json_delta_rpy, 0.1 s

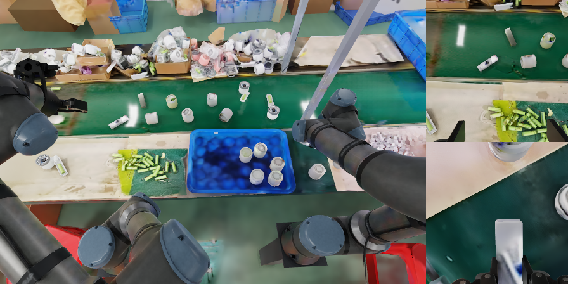R 408 -484 75, 0 0 -100, -87 50 0, 28. L 370 413 426, 48 1 -88, 2 -100 0, 88. Camera -98 -22 975, 51 -1 -86, -5 -100 -2

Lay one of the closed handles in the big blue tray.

{"right": {"position": {"x": -8.3, "y": 8.9, "z": 1.4}, "rotation": {"roll": 0.0, "pitch": 0.2, "yaw": 1.4}, "grip": 0.12}}
